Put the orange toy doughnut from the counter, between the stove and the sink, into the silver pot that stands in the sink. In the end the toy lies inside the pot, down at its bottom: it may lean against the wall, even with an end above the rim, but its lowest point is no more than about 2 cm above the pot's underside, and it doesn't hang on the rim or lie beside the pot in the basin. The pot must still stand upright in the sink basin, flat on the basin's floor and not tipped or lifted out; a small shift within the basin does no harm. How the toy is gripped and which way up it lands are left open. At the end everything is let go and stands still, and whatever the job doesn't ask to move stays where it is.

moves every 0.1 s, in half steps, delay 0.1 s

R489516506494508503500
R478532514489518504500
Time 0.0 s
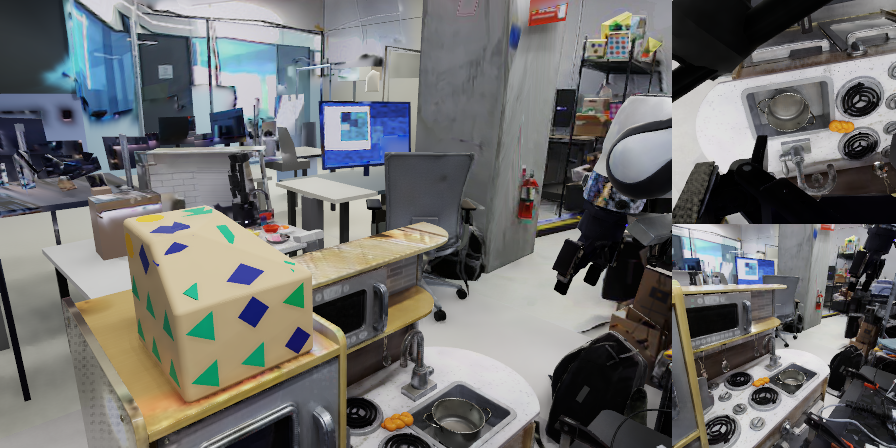C516 R607590443486598514414495449089e657485330

R458560526479536510500
R440580541472550513500
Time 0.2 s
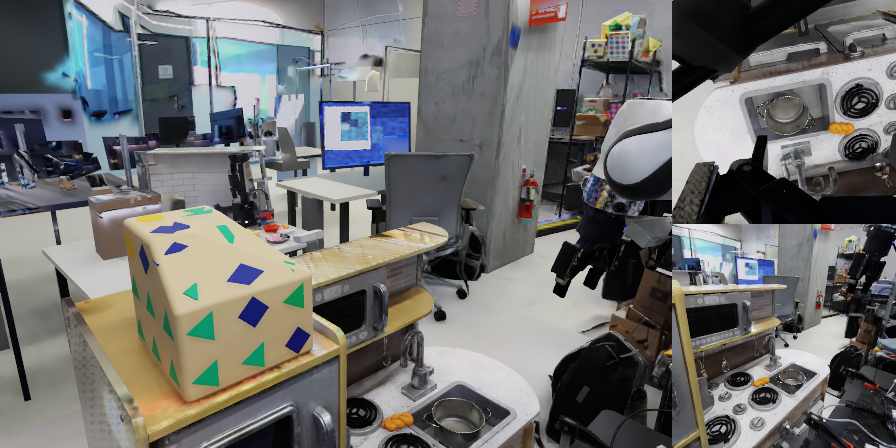C516 R605593443485598511411492455089e655485333

R427596554466560514500
R422604565460568515500
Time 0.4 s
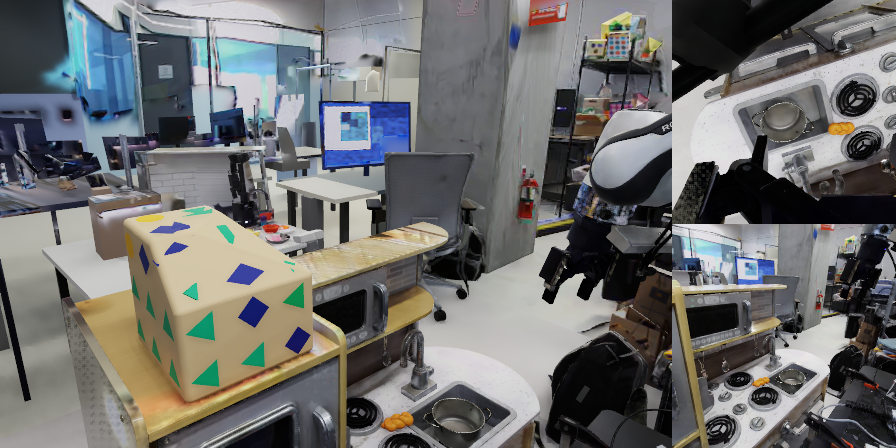C516 R600599444481598506407484468089e650483341

R421606569458570514500
R422606573458572514500
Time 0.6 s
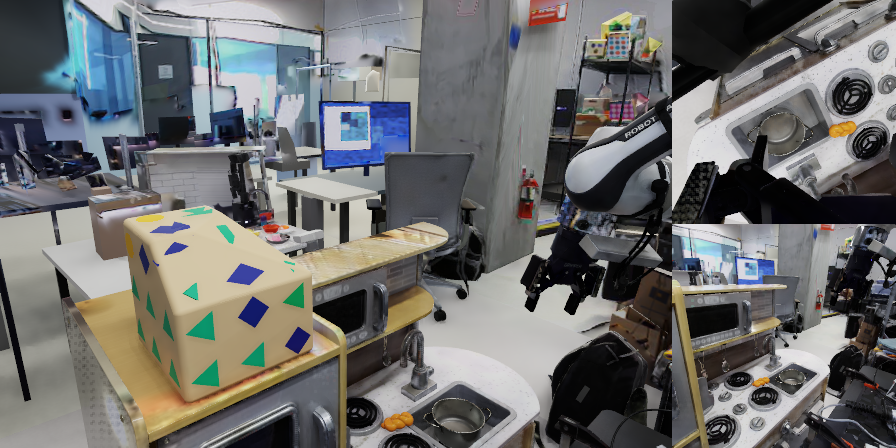C516 R595607447477597498404477487089e644483351

R422604573458572514500
R422602571458572514500
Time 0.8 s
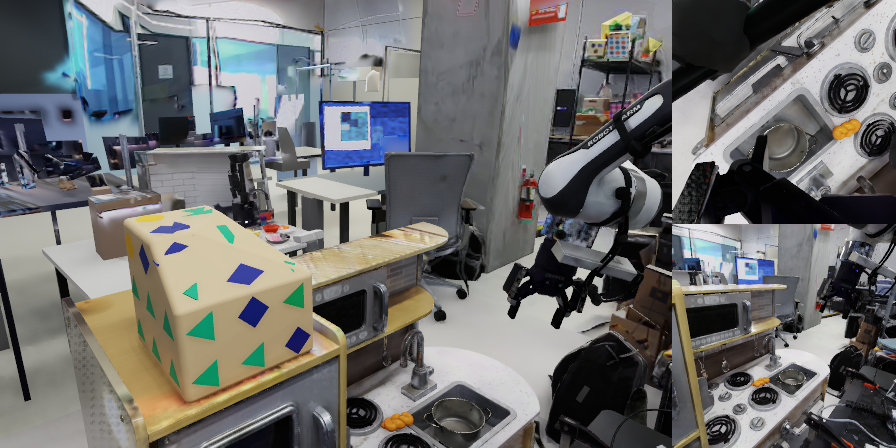C516 R589614451472596493404472507089e636485362

R421602569458572514492
R420600565456572516492
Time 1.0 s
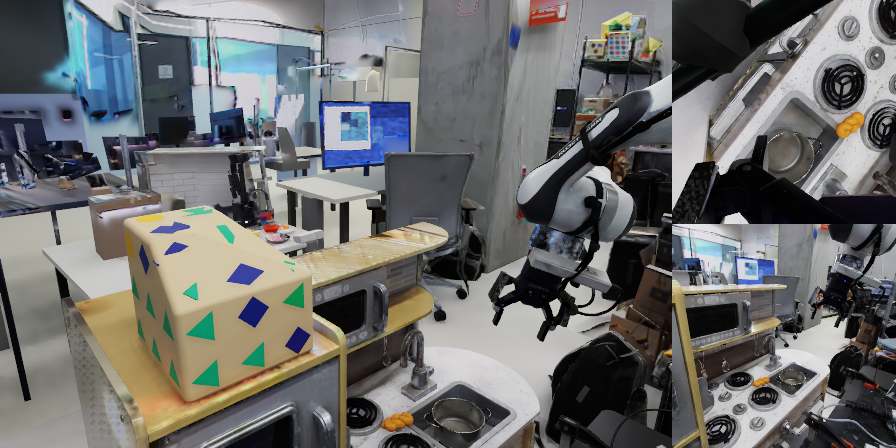C516 R584622454466594489408470527087e630488371

R416602562454572517490
R412604563455572518500
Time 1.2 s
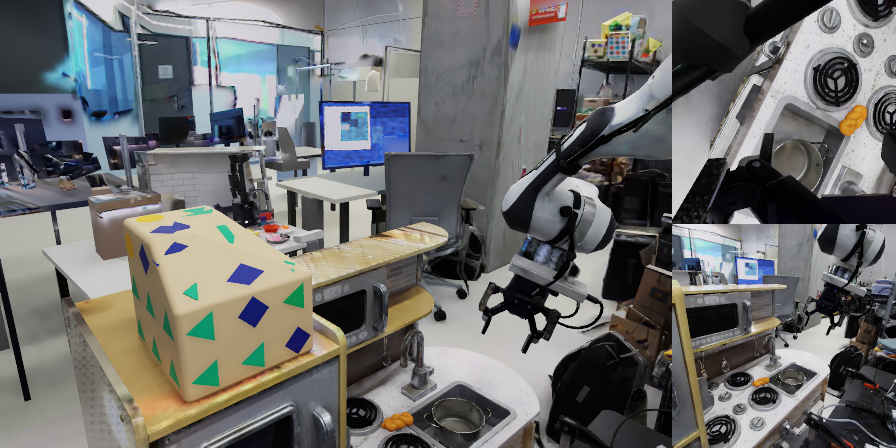C516 R579629458460591486416470546080e624492379

R410610565455572518493
R409616568455572520500
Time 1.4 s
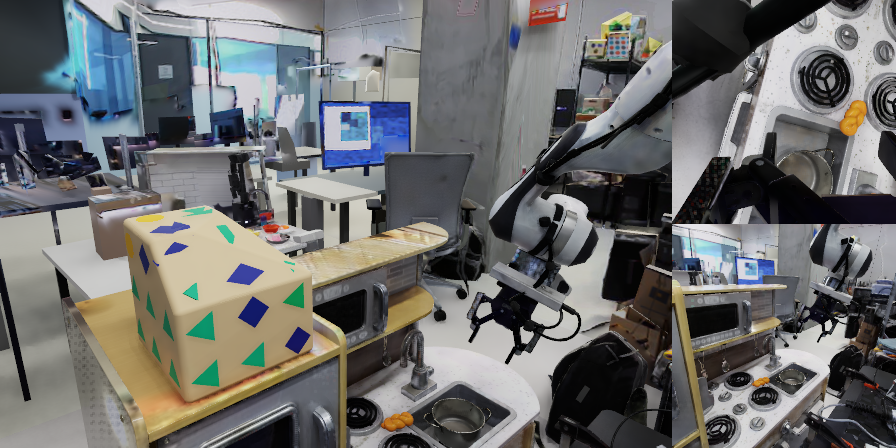C516 R573637461454587485427472563077e619498387

R405626572455570520491
R400636575455568520495
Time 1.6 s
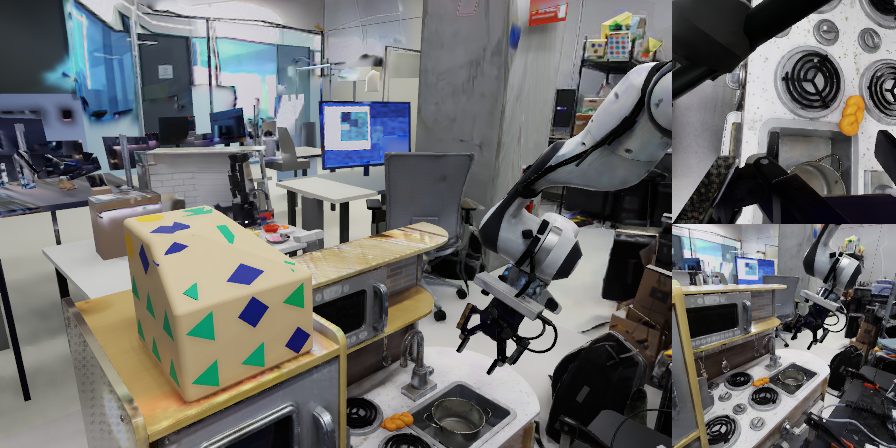C516 R567645465447584485441477577072e615505395

R400644577461560519494
R401648579466552516500
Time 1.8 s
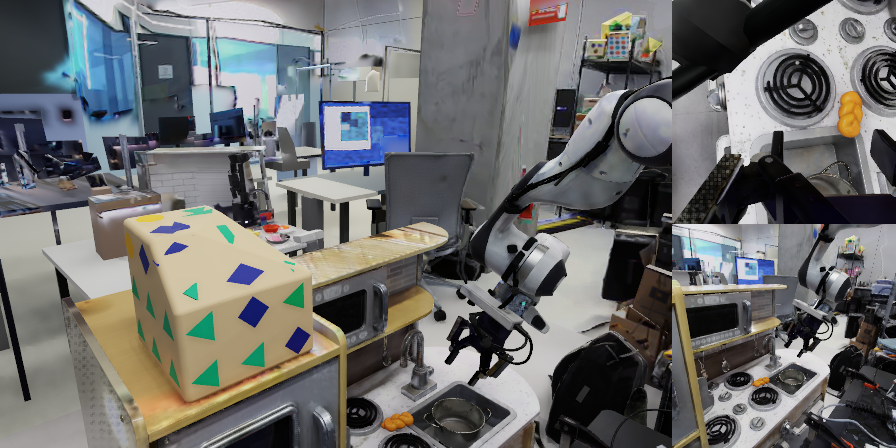C516 R561655469442580486455483588068e611514402

R412636573476538513500
R421622569483528509500
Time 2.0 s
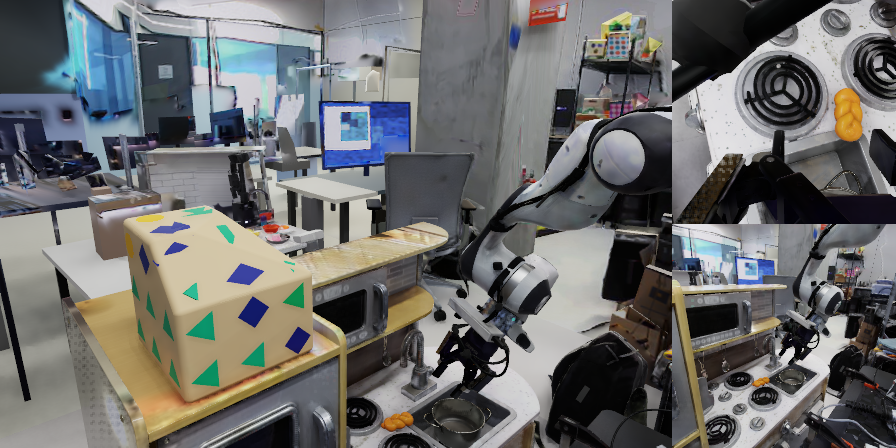C516 R555666473438577487465488593066e608524408

R438594560489518508500
R453570553495512505500
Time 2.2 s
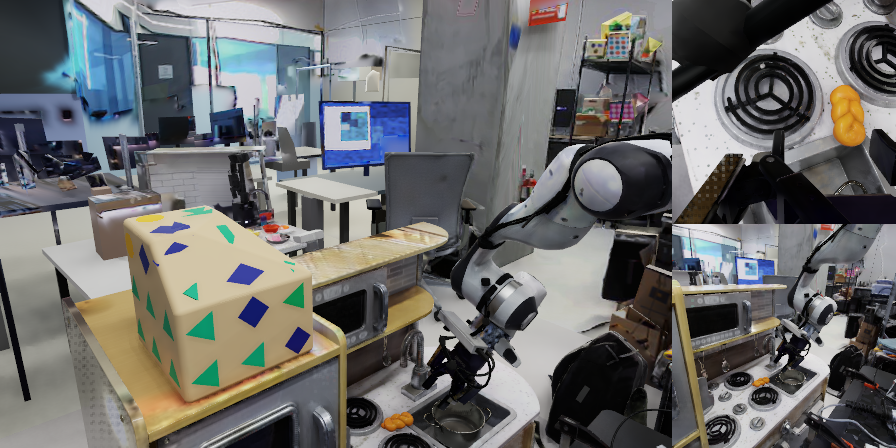C516 R550674475437576487469490594066e606533412

R467540543497508505500
R479518532499508504500
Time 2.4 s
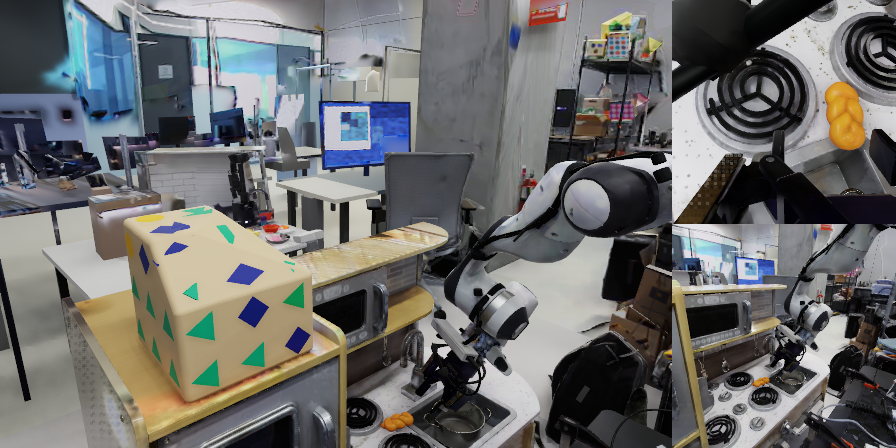C516 R548679478436576487469491595066e605538414

R486504523499508504500
R489498516497506505500
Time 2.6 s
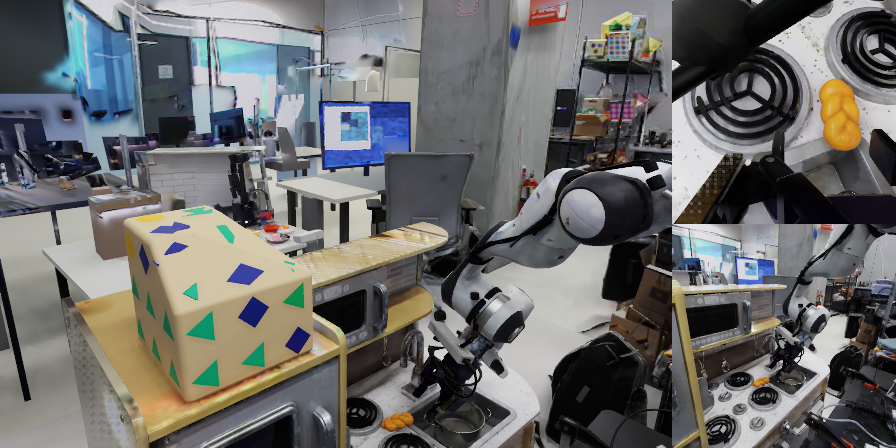C516 R547680479436576487470490595066e605540414

R490496514496506503500
R492498512496506503500
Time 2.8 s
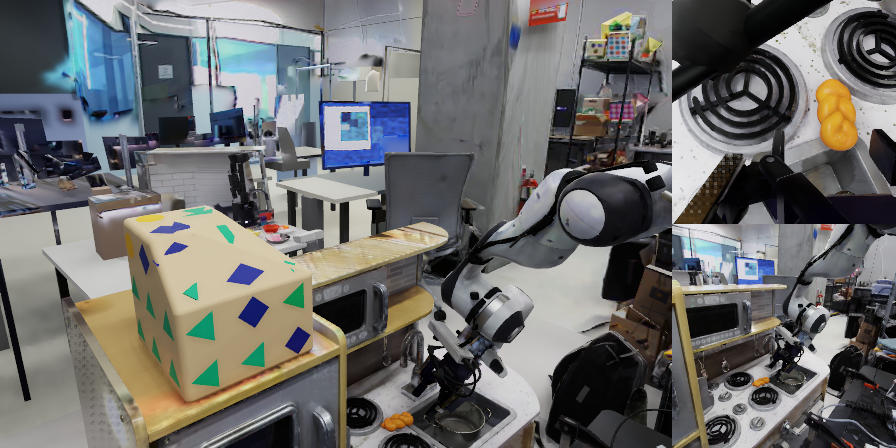C516 R547679480436575488471490595066e605540414

R493500507
R496502503
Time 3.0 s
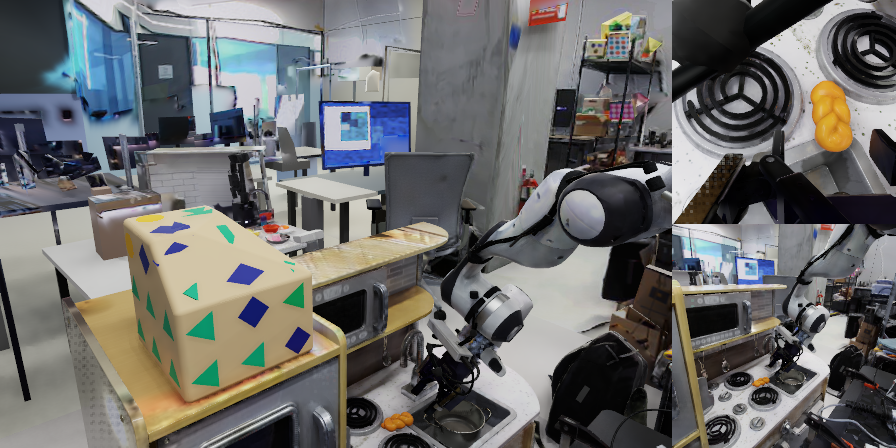C516 R546679481435575488472491596066e606540415

hold
hold
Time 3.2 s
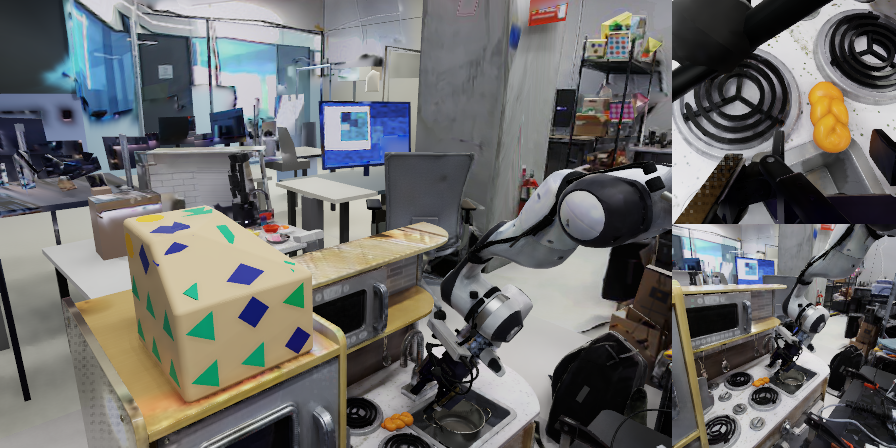C516 R546679481435575488473491596066e606541415

hold
hold
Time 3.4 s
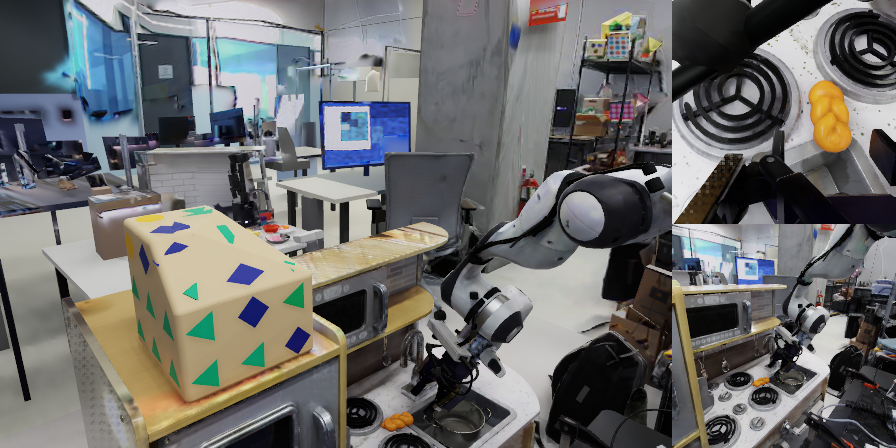C516 R546680481435575488473491596066e606541415

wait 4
R500514502
R501530504498498500500
R492546510496498501500
R482560515494498501500
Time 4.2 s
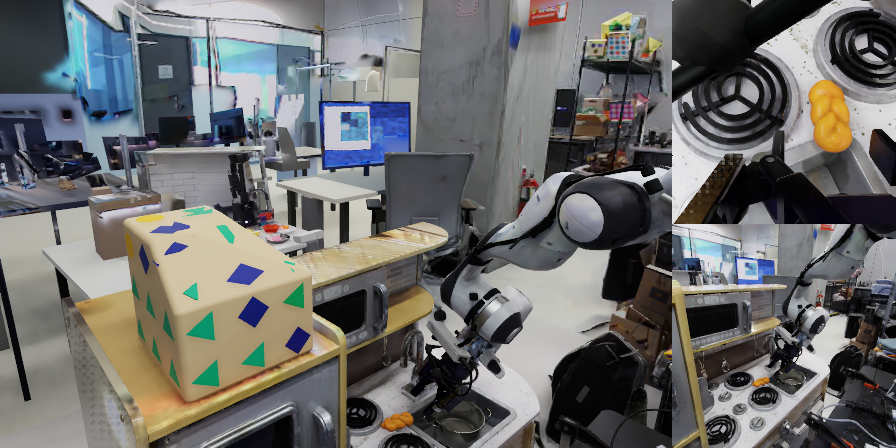C516 R546682481434574488473492596066e606543416

R484548513
R480546514496496499494
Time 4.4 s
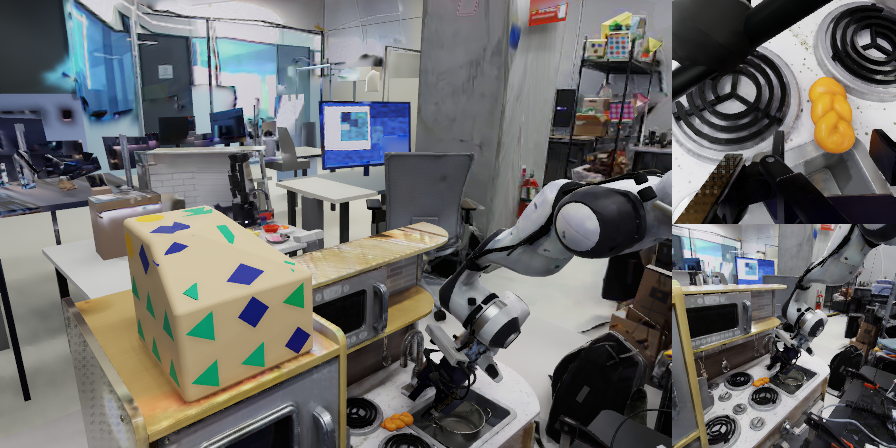C516 R544685482434574487473493596066e605547416

R478540512495496497494
R476534513495496497500
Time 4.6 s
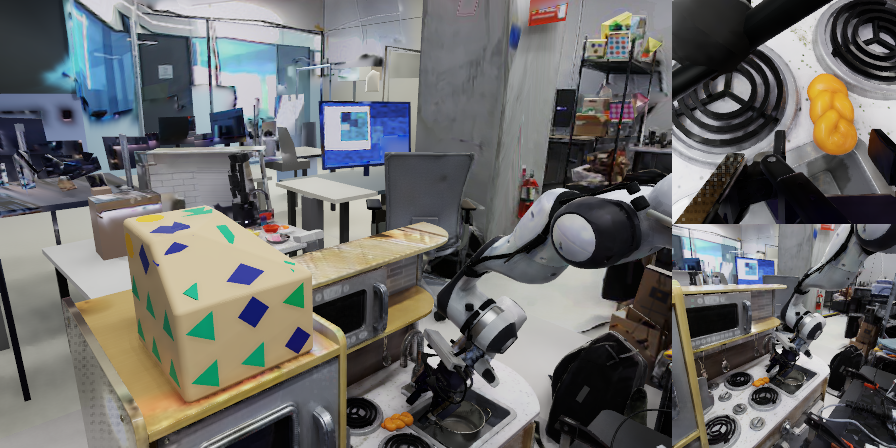C516 R543688482434573486473494596060e605551417

R477532508497496496500
R481530506497496494500
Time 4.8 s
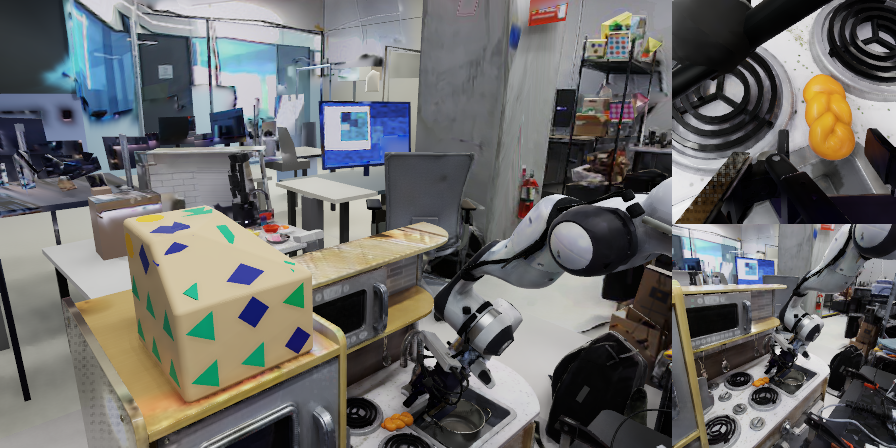C516 R541690483433573485473495596060e604554417

R482528501497494494500
R486524501497494494500
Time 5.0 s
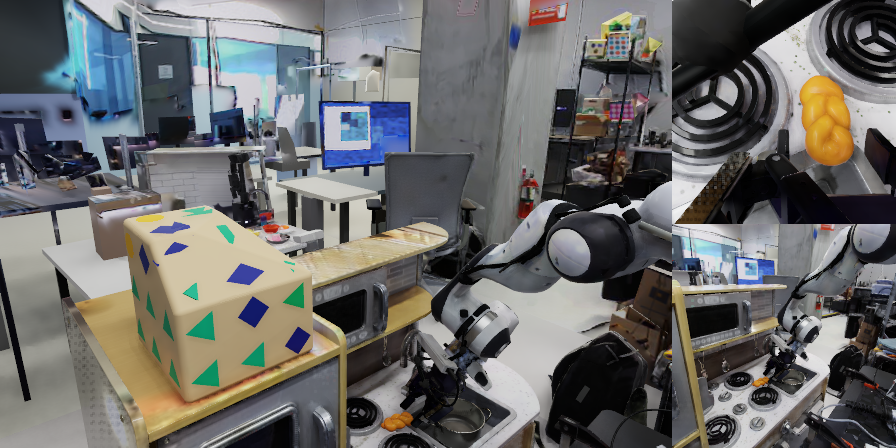C516 R540691484434573485473496596060e604556417

R486524501499494494494
R490524500499496494494
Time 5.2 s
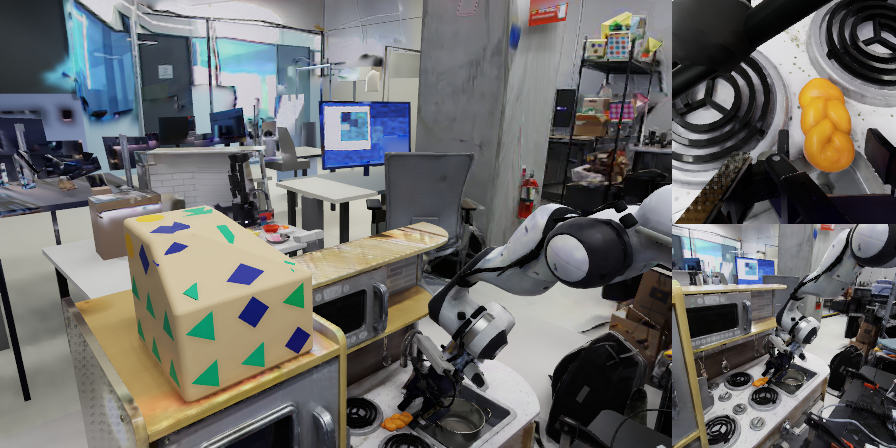C516 R539692484434573484473496596059e603558417

R491522498499496494500
R496518499499496494500
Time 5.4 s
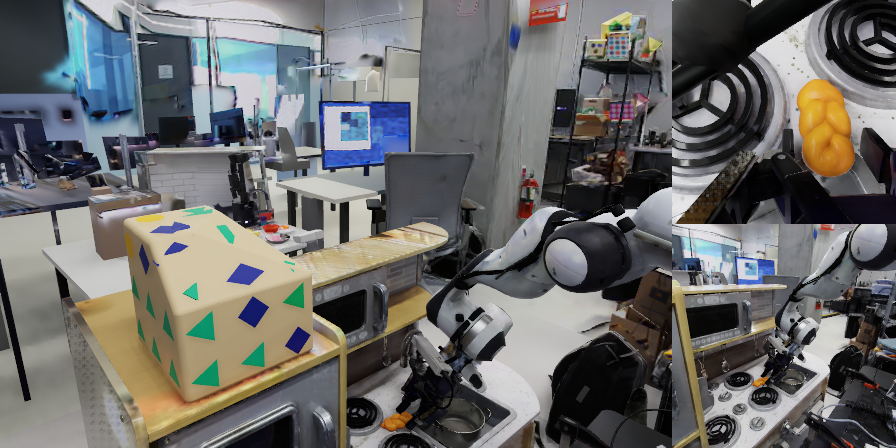C516 R538693484434573484473497596054e603559417

R498514498499496494500
R502510500499496494500
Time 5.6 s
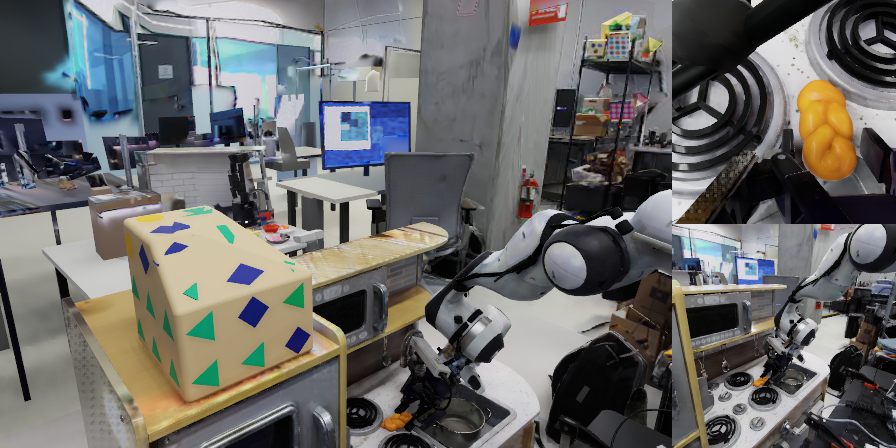C516 R537694484434573484473497596054e603560417

R502508498499494494500
R504506497501494494500
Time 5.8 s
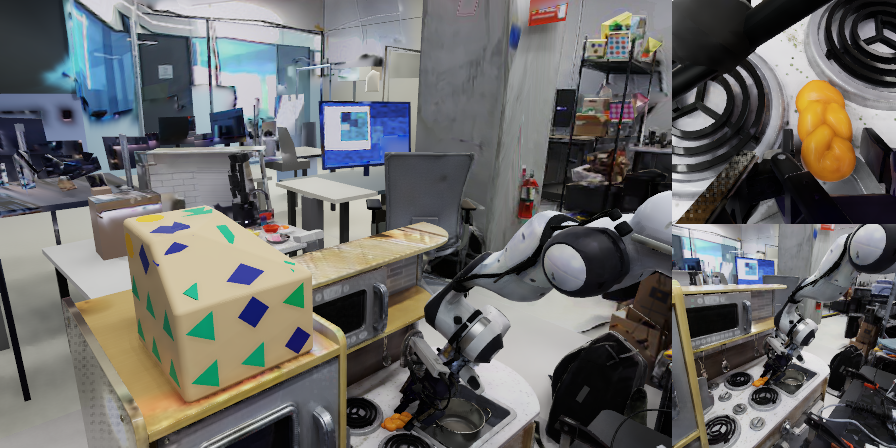C516 R537694484434573484473497596054e603560417

R504506497501494496500
R504506497
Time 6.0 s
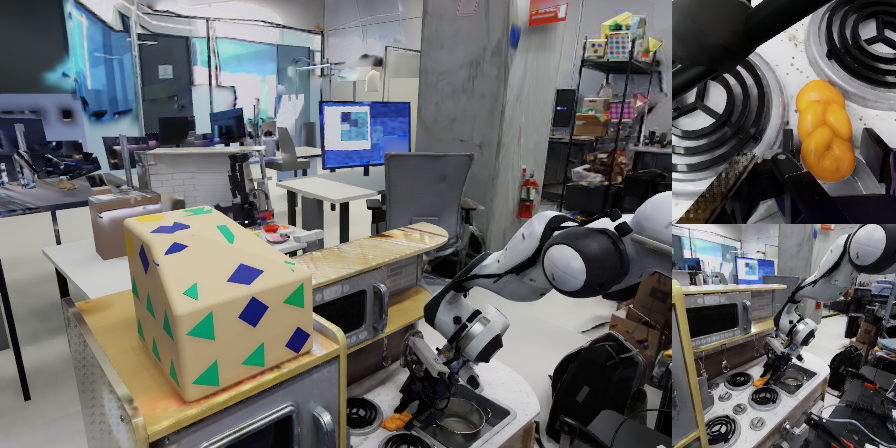C516 R537694484435574483472497596054e603561417

R504506497
R504504499
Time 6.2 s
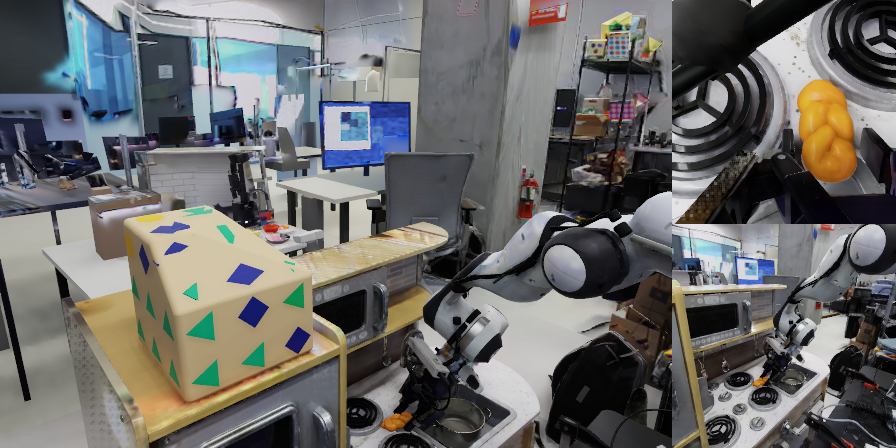C516 R537694484435574483471497596054e603561417

R504504499
R504504499
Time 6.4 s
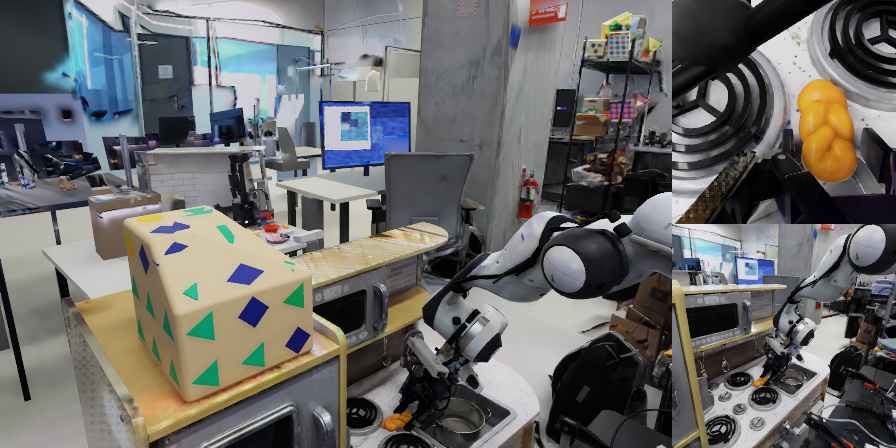C516 R537694484436575482471497596054e602561417

R504504499
R504504499
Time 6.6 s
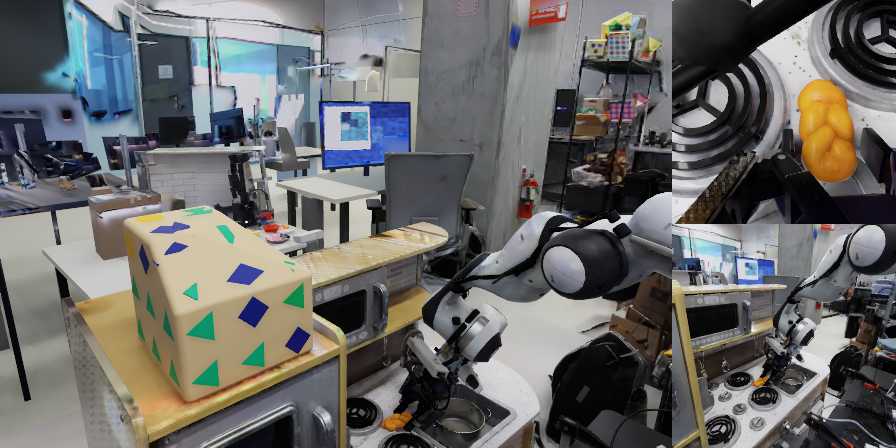C516 R537694484436575482470497595054e602561417

R504504499
R504504499500500498460
R504504499500500498460
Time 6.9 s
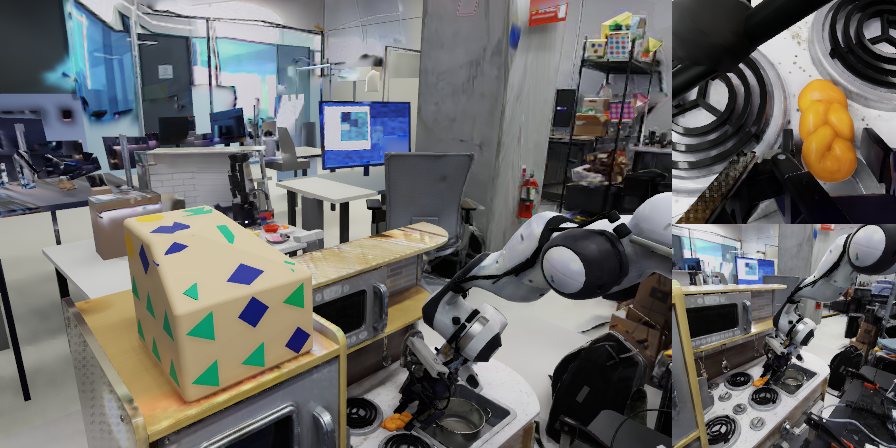C516 R537694484436575482470497595052e602561417

R504502499500502498460
R502504500502502498460
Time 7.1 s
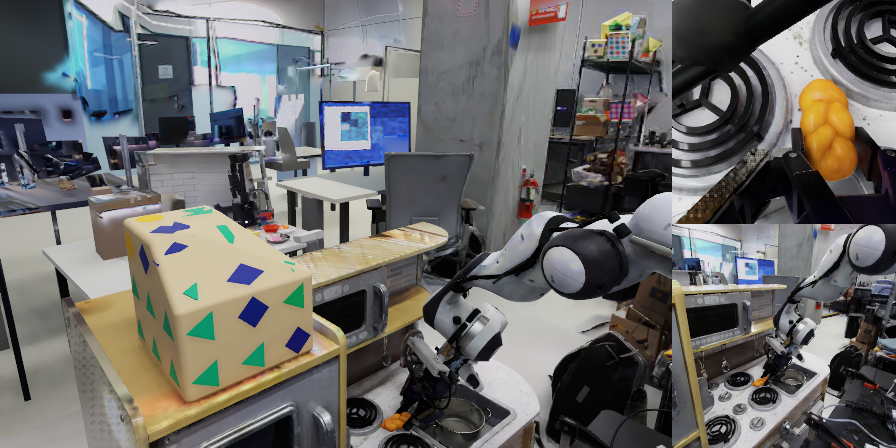C516 R537694484436574481470498595038e602561417

R502504500502502498462
R502504500502502500463
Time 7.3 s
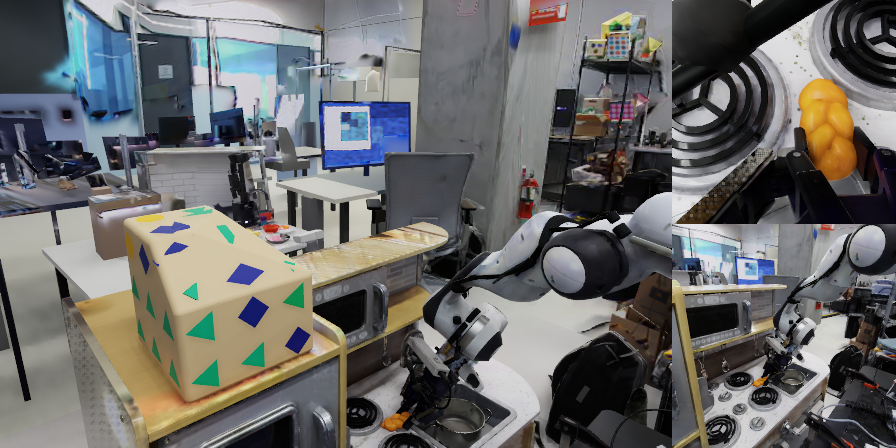C516 R537694484436574481470498595037e602561417

R502504500502502500463
R502504500
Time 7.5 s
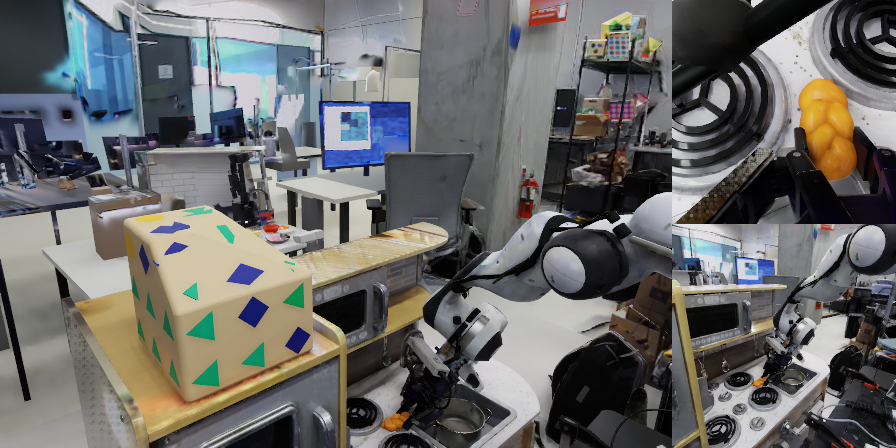C516 R537694484436574481470498595037e602561417

R502504500
R502504500
R502504500
R510494498
R520484498
R538464499
R558444497502502498490
R587426500502500491490
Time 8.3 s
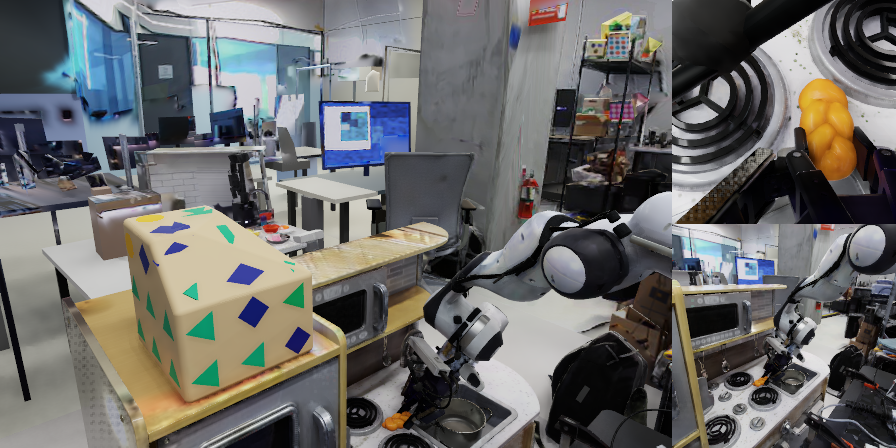C516 R540694484437575482471498596037e603559417

R604408501504498487490
R607410505507496480490
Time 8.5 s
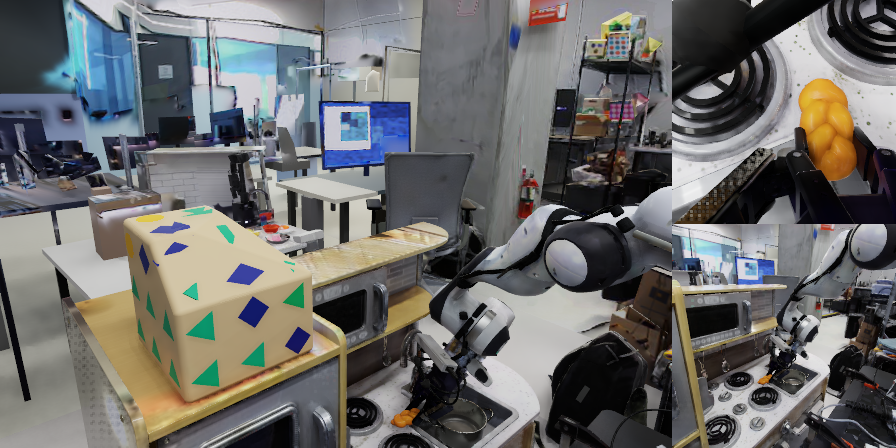C516 R548691486440578483471498596037e604555417

R600418504507494474490
R577436496506494477490
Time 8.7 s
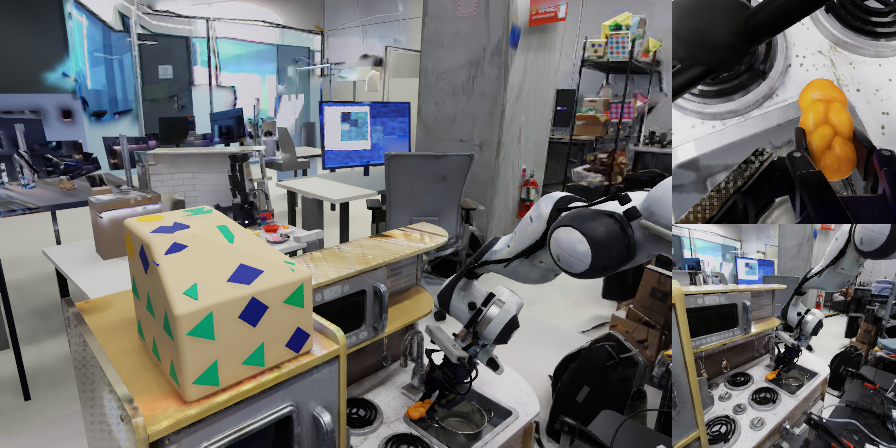C516 R556686489445582484469498595037e605550417

R568458496507494470490
R563476499508496466490
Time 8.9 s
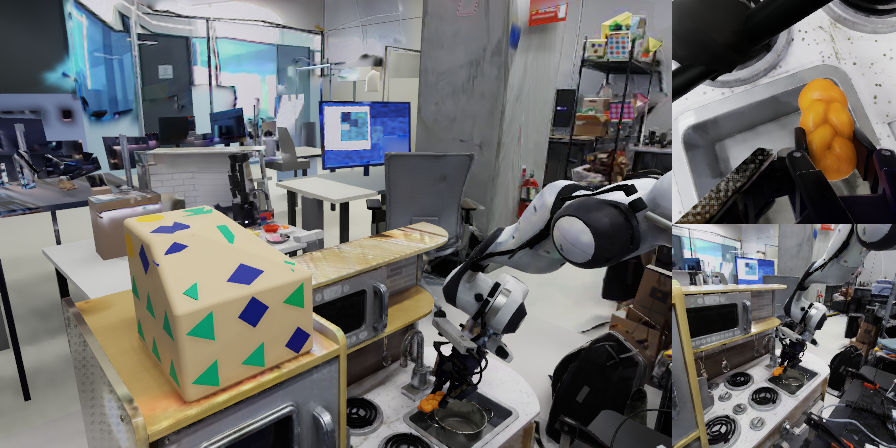C516 R562683490451586484467499594037e605546416

R551484499509498470490
R543490502508498476490
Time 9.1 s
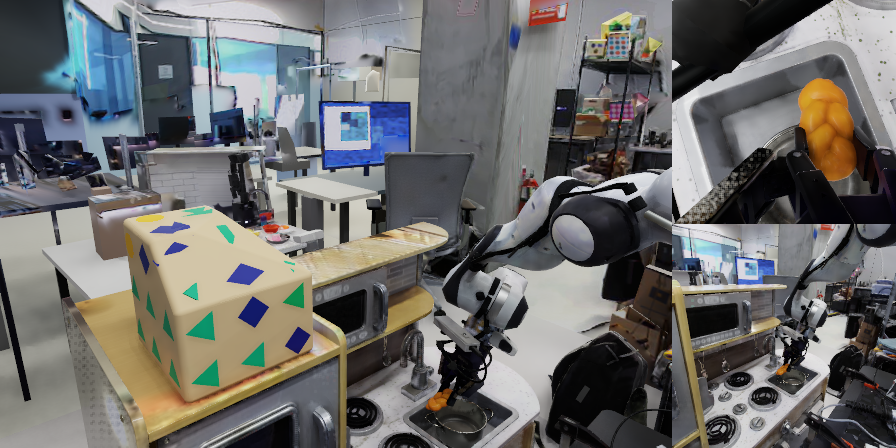C516 R567684491460590485465500594037e603545415

R537492501507498482490
R535494504506500487490
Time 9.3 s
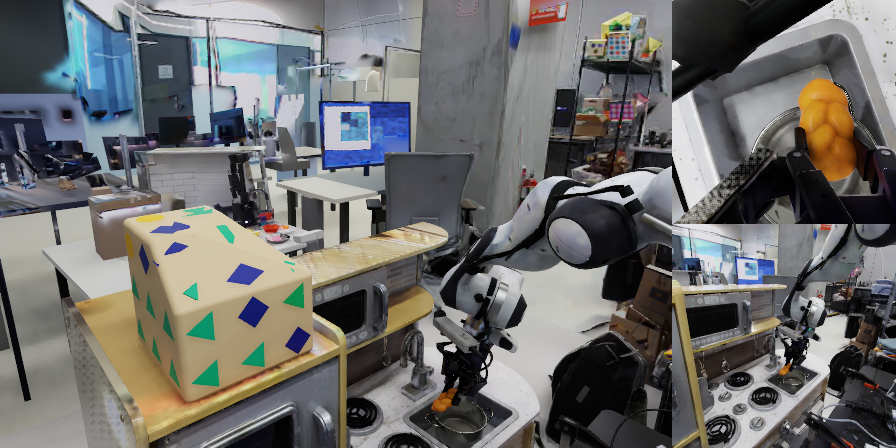C516 R569684492465593486464501593037e601545414

R532496506504500489490
R525498504504500491490
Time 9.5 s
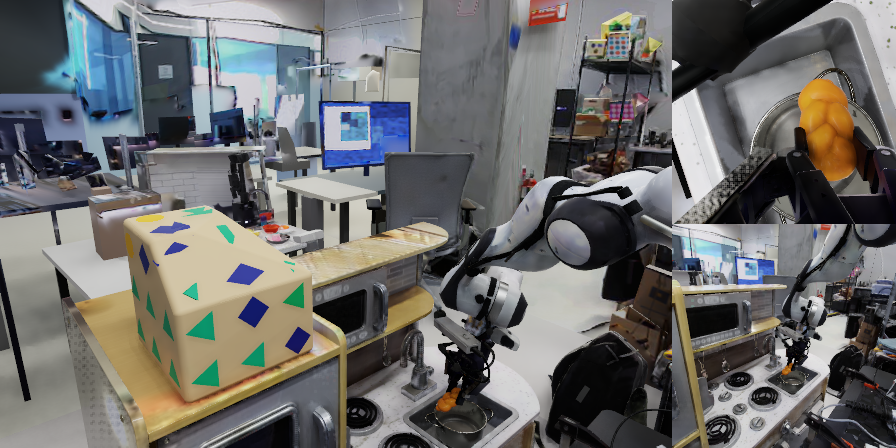C516 R572684493468594487464501593037e601545414

R519500503503500493490
R515502503
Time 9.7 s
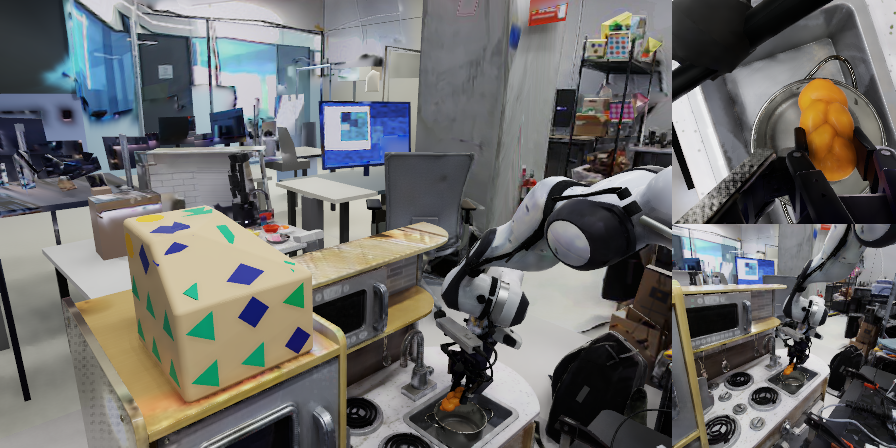C516 R574685493470594487464501593037e601545414

R513502504
R512504508504500497490
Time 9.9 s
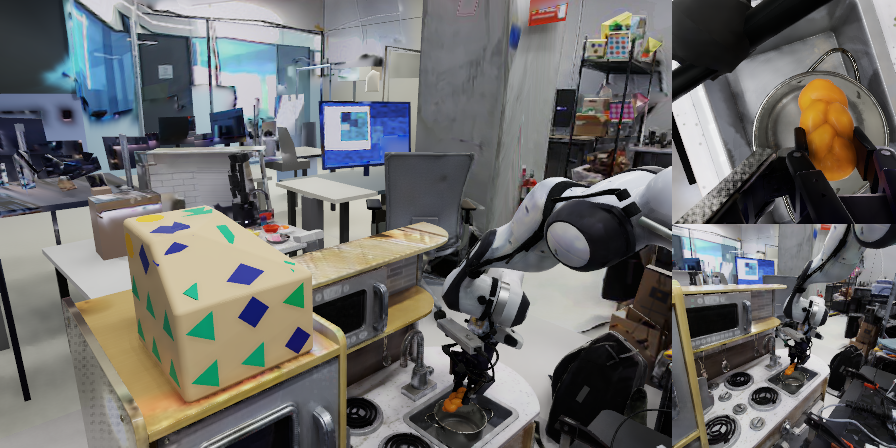C516 R575685493471595487464502593037e601545414

R508502509
R501500508
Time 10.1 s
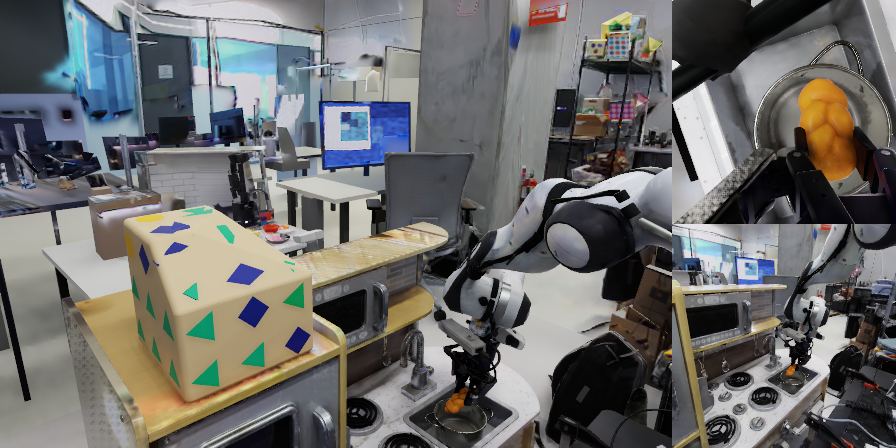C516 R577686494472595487464502593037e601546414

R497496507
R495494505
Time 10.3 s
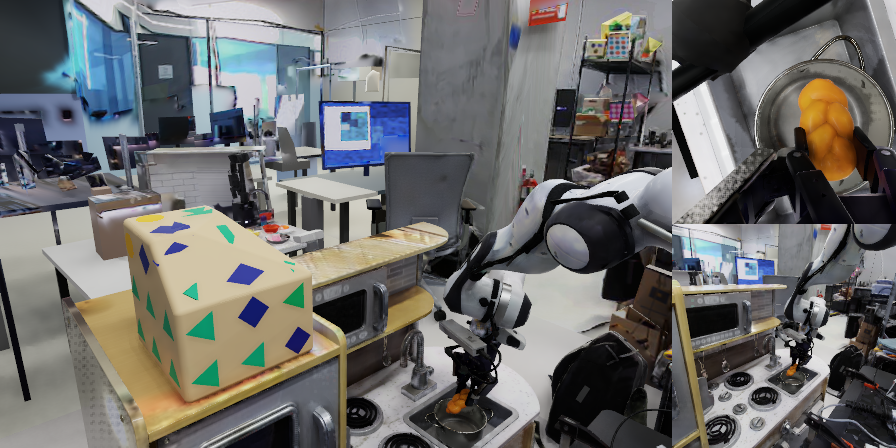C516 R577686494472595487463502593037e601546414

R495494505
R494494503
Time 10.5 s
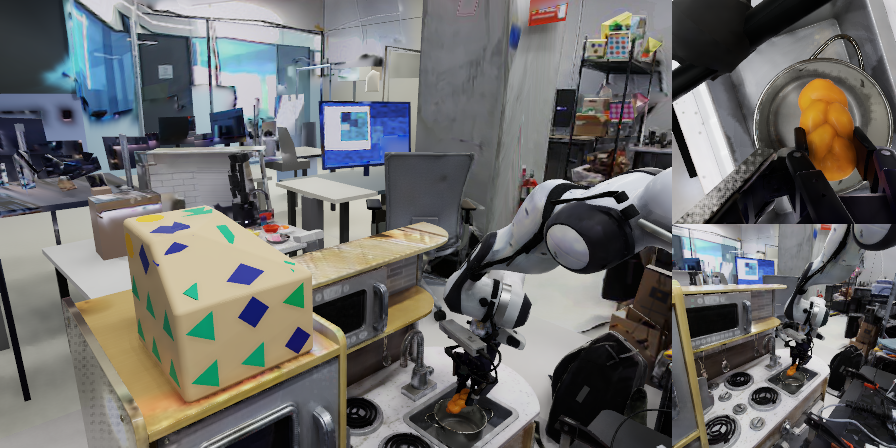C516 R577686494473595488464501593037e601546414

R494496501
R494496499
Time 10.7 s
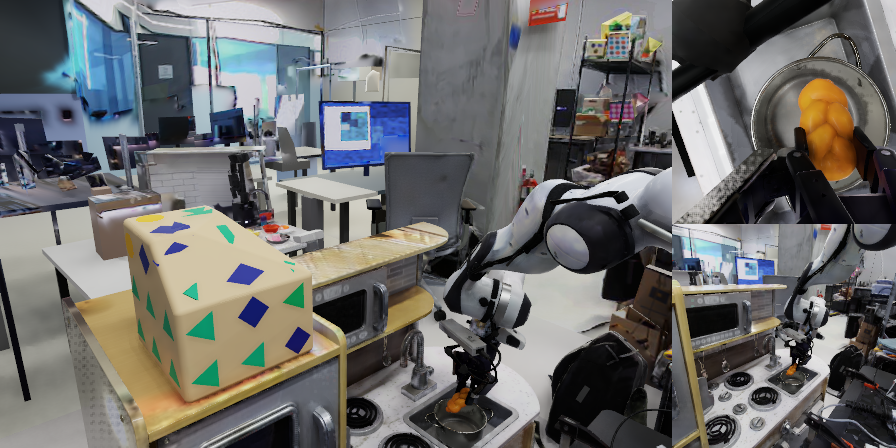C516 R577686495473595488464501593037e601546414

R493496497
R495496497
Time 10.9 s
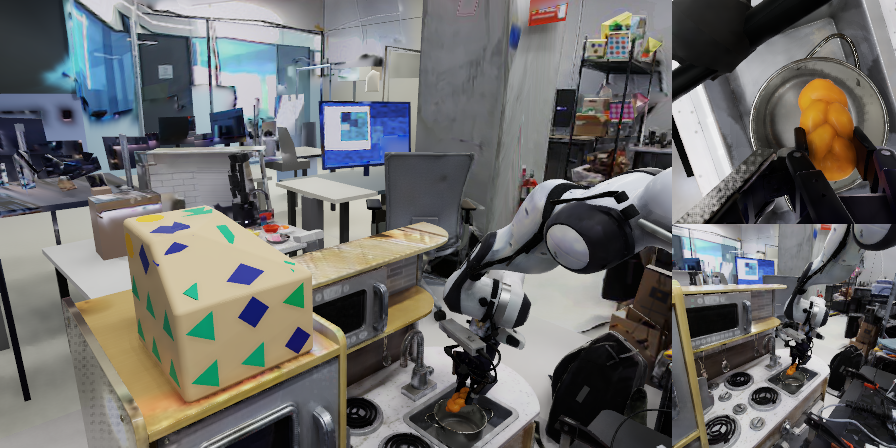C516 R577686495472595488464501593037e601546414

R498496498
R500496498
